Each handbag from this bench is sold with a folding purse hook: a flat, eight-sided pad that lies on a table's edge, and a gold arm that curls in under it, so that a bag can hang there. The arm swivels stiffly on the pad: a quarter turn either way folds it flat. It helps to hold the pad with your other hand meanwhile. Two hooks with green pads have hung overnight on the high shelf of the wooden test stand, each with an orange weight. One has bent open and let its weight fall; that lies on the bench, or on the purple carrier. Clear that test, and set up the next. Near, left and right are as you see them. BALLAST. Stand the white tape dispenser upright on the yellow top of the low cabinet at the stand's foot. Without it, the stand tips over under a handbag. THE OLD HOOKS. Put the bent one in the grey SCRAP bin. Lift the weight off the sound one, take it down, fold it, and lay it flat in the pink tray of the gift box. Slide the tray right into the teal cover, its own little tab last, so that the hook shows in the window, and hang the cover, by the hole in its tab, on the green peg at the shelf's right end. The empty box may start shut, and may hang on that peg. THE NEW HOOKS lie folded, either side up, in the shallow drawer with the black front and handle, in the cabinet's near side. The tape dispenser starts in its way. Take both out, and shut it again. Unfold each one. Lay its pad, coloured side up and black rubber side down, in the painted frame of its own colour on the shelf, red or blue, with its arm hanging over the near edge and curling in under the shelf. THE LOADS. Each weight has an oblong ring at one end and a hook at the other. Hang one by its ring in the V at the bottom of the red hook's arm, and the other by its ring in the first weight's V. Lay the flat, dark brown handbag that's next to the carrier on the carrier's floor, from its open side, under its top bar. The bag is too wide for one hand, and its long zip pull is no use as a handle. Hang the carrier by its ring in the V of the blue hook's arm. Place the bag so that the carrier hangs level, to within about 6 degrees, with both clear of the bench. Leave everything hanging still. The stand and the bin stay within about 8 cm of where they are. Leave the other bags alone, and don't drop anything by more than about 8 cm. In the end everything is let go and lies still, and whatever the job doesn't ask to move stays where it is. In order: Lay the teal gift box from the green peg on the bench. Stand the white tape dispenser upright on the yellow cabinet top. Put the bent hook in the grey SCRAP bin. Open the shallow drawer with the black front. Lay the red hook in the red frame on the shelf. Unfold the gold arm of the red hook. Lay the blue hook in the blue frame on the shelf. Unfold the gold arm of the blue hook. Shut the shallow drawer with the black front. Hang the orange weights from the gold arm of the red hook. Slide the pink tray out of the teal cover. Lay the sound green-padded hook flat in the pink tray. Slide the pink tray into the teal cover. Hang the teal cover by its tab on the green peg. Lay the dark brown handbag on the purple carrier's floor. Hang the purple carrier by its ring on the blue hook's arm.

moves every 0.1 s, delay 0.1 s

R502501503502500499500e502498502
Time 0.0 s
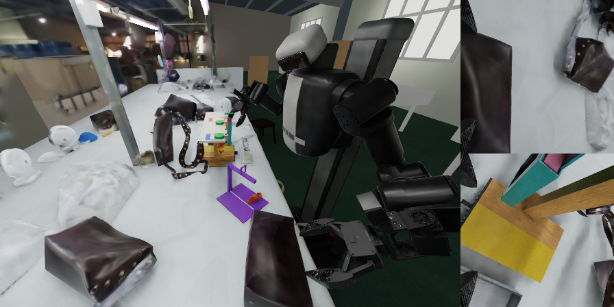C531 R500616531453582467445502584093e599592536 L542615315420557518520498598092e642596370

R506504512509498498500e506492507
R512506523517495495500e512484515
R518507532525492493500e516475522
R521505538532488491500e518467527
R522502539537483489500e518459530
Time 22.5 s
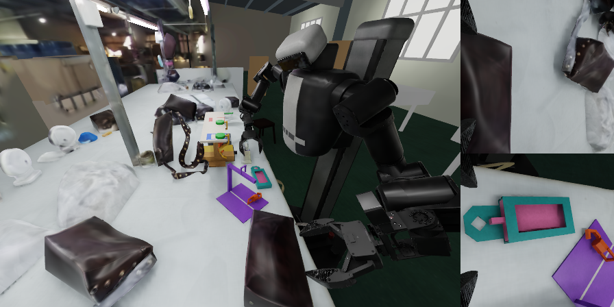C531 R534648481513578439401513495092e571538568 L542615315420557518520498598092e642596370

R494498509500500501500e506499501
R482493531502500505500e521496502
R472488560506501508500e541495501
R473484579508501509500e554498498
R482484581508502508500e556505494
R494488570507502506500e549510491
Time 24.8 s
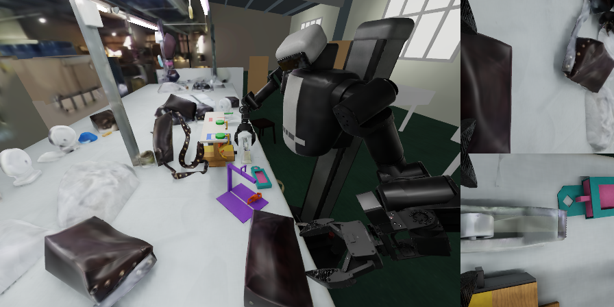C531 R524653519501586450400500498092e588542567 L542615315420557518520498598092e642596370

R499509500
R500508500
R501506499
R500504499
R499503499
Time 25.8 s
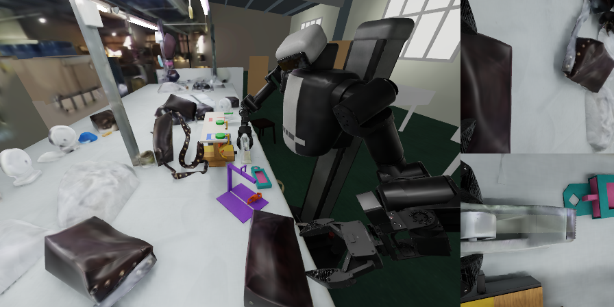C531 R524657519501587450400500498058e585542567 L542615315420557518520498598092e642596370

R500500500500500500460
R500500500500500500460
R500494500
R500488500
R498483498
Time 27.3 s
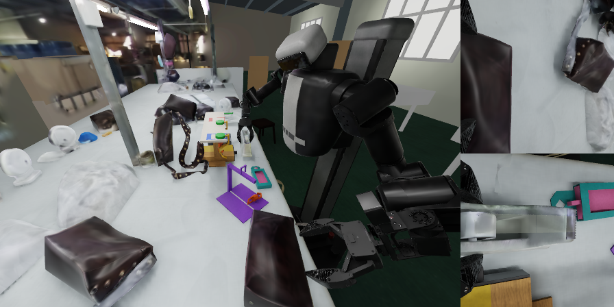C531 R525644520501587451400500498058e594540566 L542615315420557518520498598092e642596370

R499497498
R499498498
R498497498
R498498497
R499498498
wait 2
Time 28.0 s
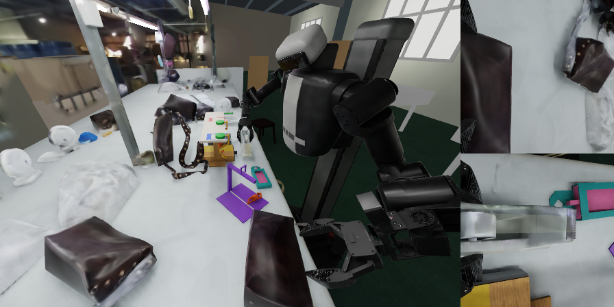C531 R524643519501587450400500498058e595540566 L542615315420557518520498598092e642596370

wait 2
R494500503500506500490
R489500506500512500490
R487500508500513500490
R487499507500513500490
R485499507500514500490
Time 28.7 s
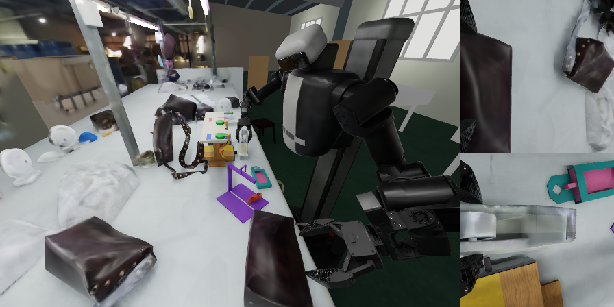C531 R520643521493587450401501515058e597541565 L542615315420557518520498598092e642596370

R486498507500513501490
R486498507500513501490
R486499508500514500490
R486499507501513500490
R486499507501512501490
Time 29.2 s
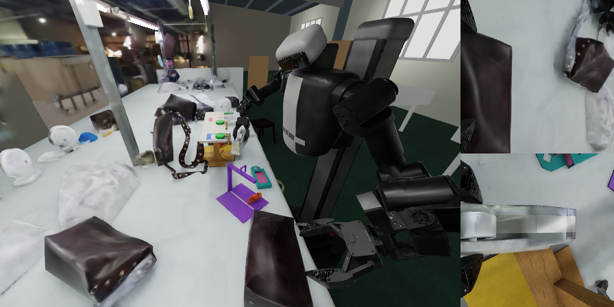C531 R513643525480587454409501541058e599543564 L542615315420557518520498598092e642596370

R486498507500513501490
R486499508500513501490
R486499507500513500490
R486499507500513500490
R487499506500512501490
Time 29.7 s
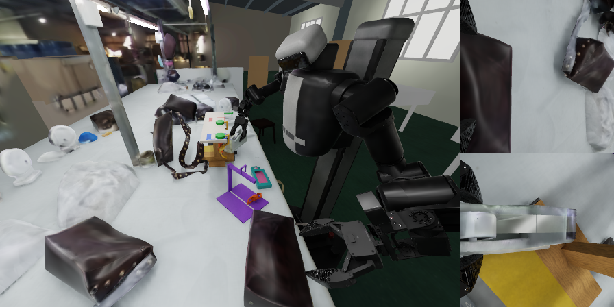C531 R507643529471587460420501560058e600545564 L542615315420557518520498598092e642596370

R487499506500513501490
R486499506500513500490
R490499503501507500490
R489499502501507501490
R487500502500511501490
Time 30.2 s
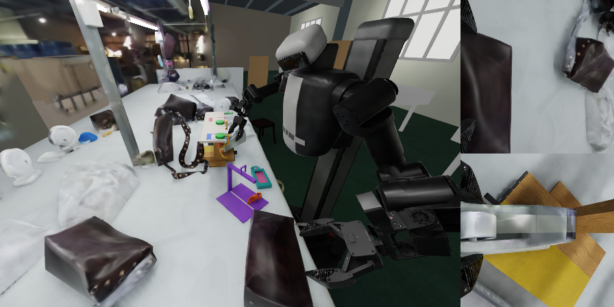C531 R501643531463587467434500575058e599549563 L542615315420557518520498598092e642596370

R484499502500512501490
R484499500500511500490
R483499498500510500490
R482498497501510501490
R487499499501506501490
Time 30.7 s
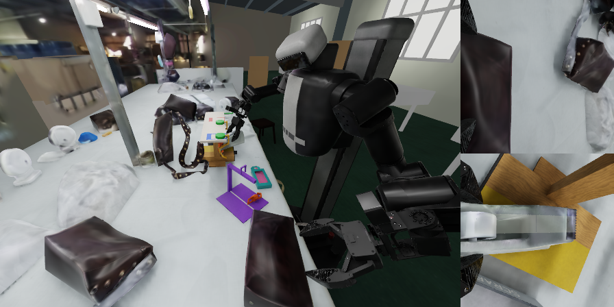C531 R495643531458587475450501587058e596554563 L542615315420557518520498598092e642596370

R488499497500505501490
R486500497500508501490
R483500497501510501490
R486499498501506501490
R486499497500506501490
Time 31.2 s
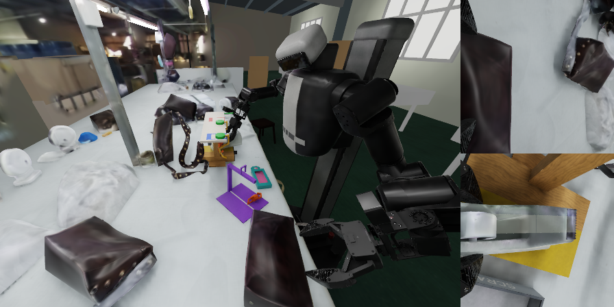C531 R489643529454587480461500592058e592560562 L542615315420557518520498598092e642596370

R485500499500509500490
R483499497500510500490
R486498498501506501490
R486499498501506501490
R485501498501509500490
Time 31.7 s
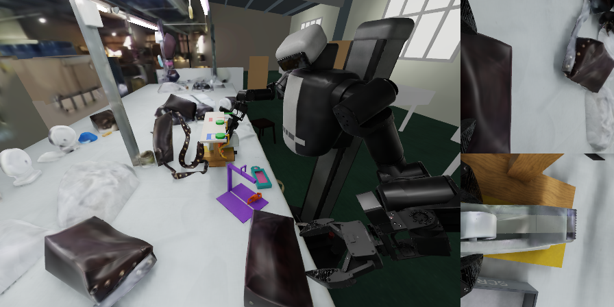C531 R483644527452587488477500597058e586566560 L542615315420557518520498598092e642596370

R483500497500510501490
R486498497500506501490
R487499498500506501490
R485499498501508500490
R482500497501510501490
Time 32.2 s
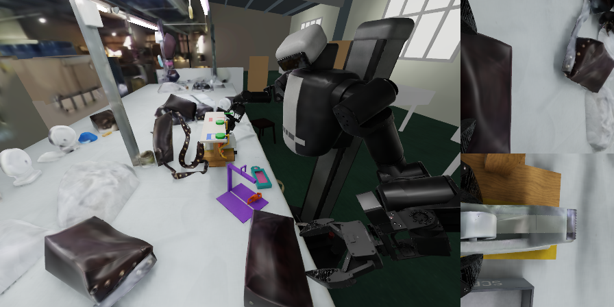C531 R478644526451587495489500599058e581571559 L542615315420557518520498598092e642596370

R486499497500507501490
R492501499
R497503501
R498505503
R498505502
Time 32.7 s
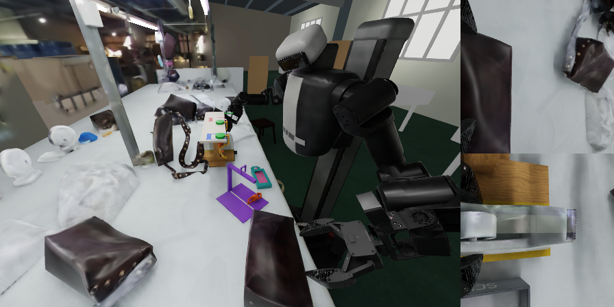C531 R475645524450587497495501600058e578574557 L542615315420557518520498598092e642596370

R498504503
R498502502
R498501502
R499501502
R499501502501500500523
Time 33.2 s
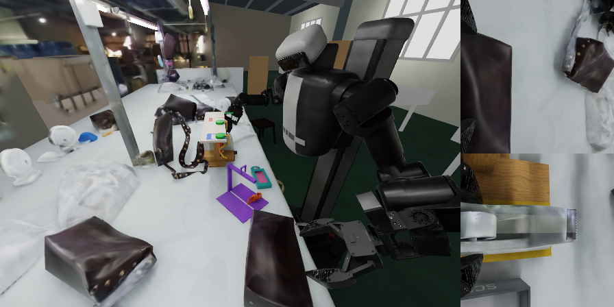C531 R474646524450587497495501600058e578574557 L542615315420557518520498598092e642596370

R499501502501500500523
R500501502501500500521
R503504501501500499510
R503503501
R502502500
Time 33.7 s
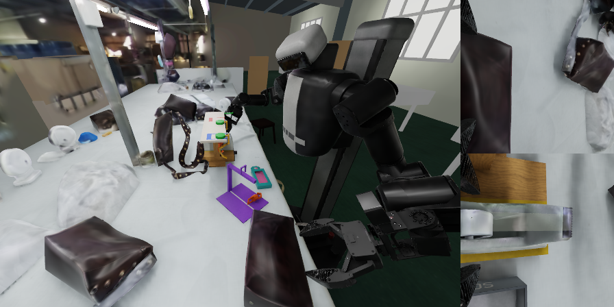C531 R474646525450586498496500600080e578574557 L542615315420557518520498598092e642596370

hold
hold
R502495500
R502488500
R501484501
R501484501
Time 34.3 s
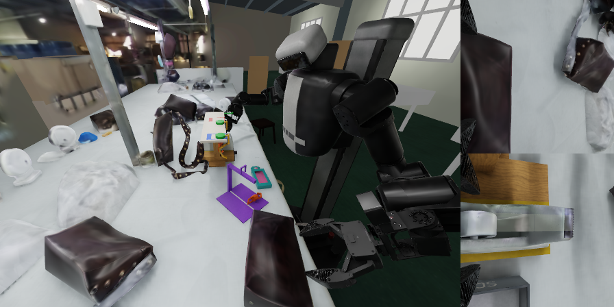C531 R475642525450587498496500600080e578573557 L542615315420557518520498598092e642596370

R502484501
R502484501
R501484501
R501484501
R501484501
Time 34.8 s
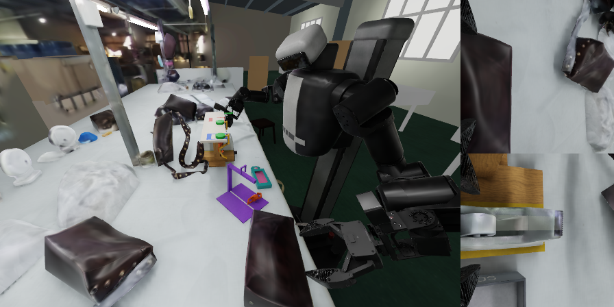C531 R476635525450587498496500600080e578571559 L542615315420557518520498598092e642596370

R502484501
R502484501
R502484501
R501484501
R501489501
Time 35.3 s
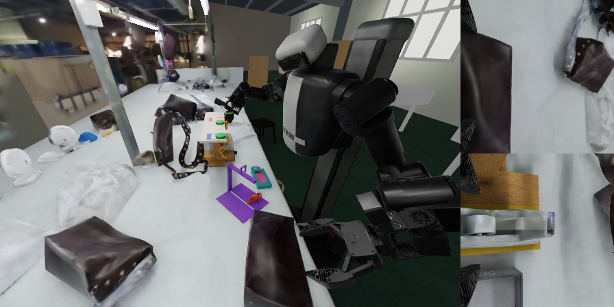C531 R477628525450587498496500600080e578568560 L542615315420557518520498598092e642596370

R500495501
hold
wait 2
R490494503501503504500e499505497
R465476513505510514500e495518490
R440451522507520524500e488533481
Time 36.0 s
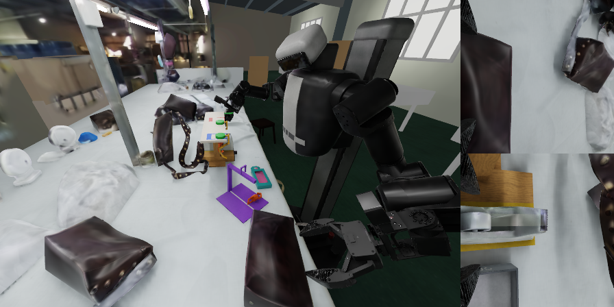C531 R471623529443582505503496600080e576571558 L542615315420557518520498598092e642596370

R432427523506526531500e477541473
R441414519503527532500e470541468
R459420511499524528500e468533469
R476444503497516519500e476520478
R490476498498506508500e488508490
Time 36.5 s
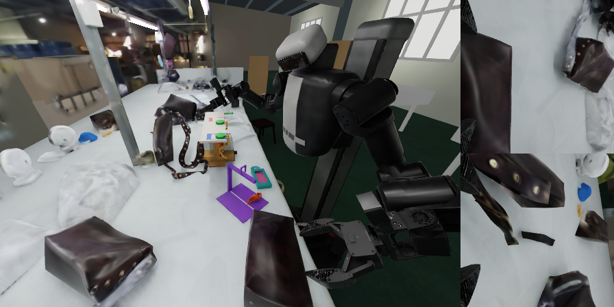C531 R447588539422549539546503589080e568586547 L542615315420557518520498598092e642596370

R497494498
hold
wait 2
R497498484500495501500e497500499
R490493443499484502500e489501497
R489486389498469503500e478501493
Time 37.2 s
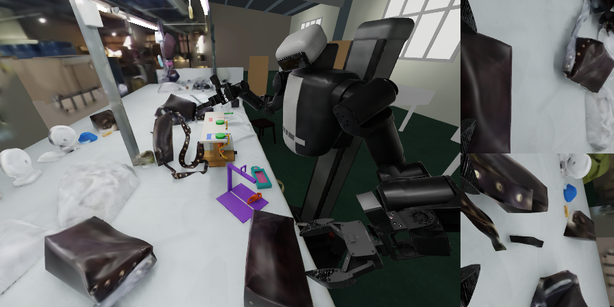C531 R444585523416547526532505595080e562587544 L542615315420557518520498598092e642596370

R501479344498456505500e470501490
R506484398499471504500e480500493
R524483390500468504500e477499492
R551481355501455505500e469497489
R544486392501467503500e477497492
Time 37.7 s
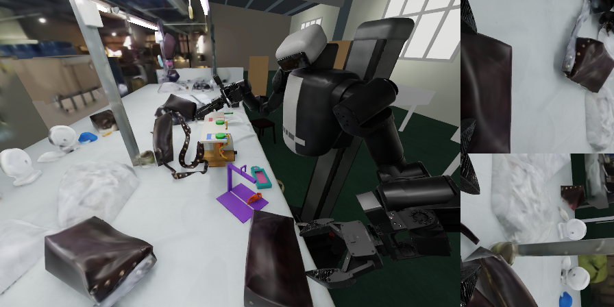C531 R456577463414542470470507595080e553587540 L542615315420557518520498598092e642596370

R555490411502470503500e478495492
R577492403504462504500e476494491
R588497409505461503500e477494491
R557499451503477502500e485495494
R524500481501491501500e494498498
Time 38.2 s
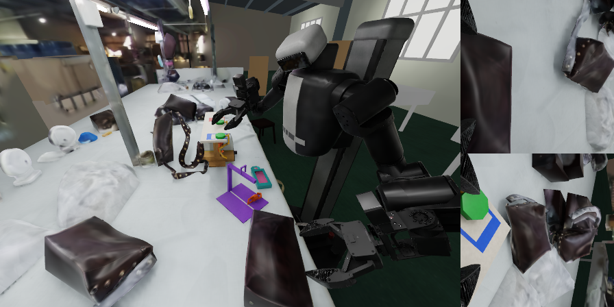C531 R489575424439541432426500567080e542585536 L542615315420557518520498598092e642596370

R506500496
hold
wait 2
R499502497
R498504493
R497508493500500500474
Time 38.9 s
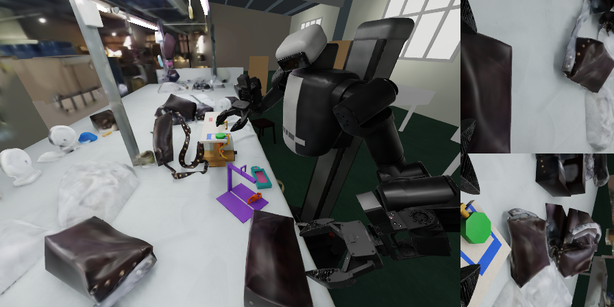C531 R490575422439540431425500566080e541586535 L542615315420557518520498598092e642596370

R497510495500500500474
R498512496500500499478
R498512496500500499491
R498510497
R499508498
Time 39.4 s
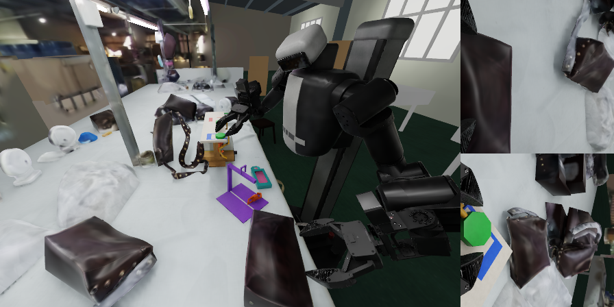C531 R488579420439540431425499566054e543588533 L542615315420557518520498598092e642596370

R499506499
R499505499
R499504499500500499460
R500503500500500499460
R500502500500500499460
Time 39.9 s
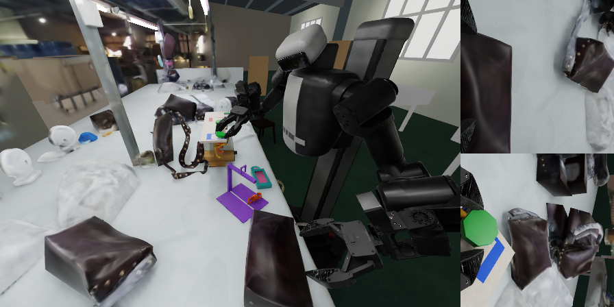C531 R488580419439540431425500566043e544589532 L542615315420557518520498598092e642596370

R500502501500500499460
R500502501500500500460
R500502501500500500460
R501501501
R503499501
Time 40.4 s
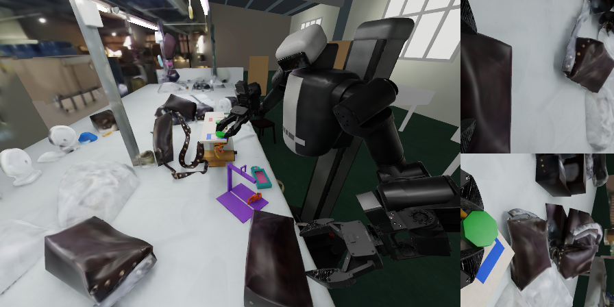C531 R488580419440540431425501566043e544589533 L542615315420557518520498598092e642596370

R507499501
R510498500
R513495500
R514491499
R513489499
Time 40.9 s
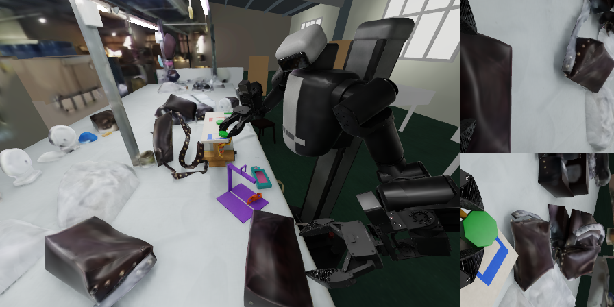C531 R493580420440541432425500566043e544589533 L542615315420557518520498598092e642596370

R512487499
R513487499
R512487499
R512488499e493500494
R513488499e493501493
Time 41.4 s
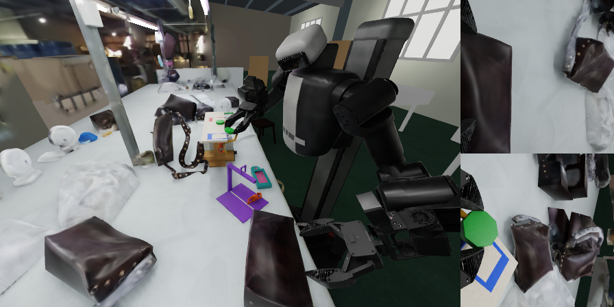C531 R499576421440541432425500566043e542588532 L542615315420557518520498598092e642596370

R508490498
R503493498
R500495498
R501496498
R500496498
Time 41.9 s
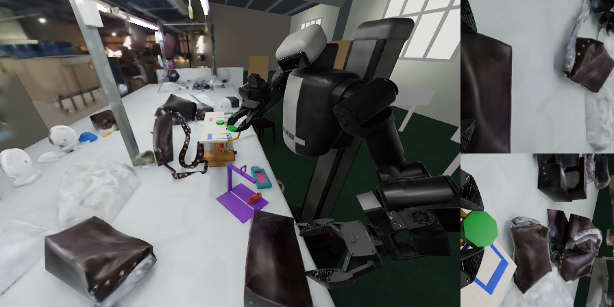C531 R501574421440541432425500566043e541588531 L542615315420557518520498598092e642596370

R500496498
R500497499
hold
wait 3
R501499500499500498490e500500501
R502497501494501493490e507501504
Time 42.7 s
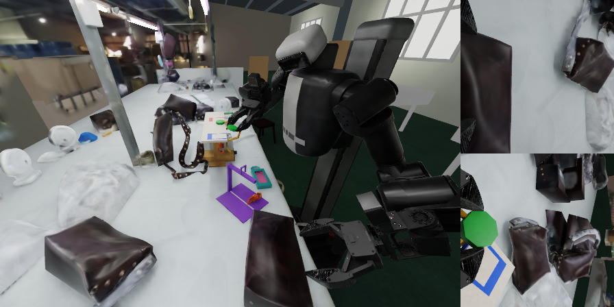C531 R501573420440540431425501566043e543588532 L542615315420557518520498598092e642596370

R502495504489503487490e517503510
R501492508483504481490e527504516
R497486512478506478490e535503520
R489480519475508477490e540500522
R483475527473510478490e542496524
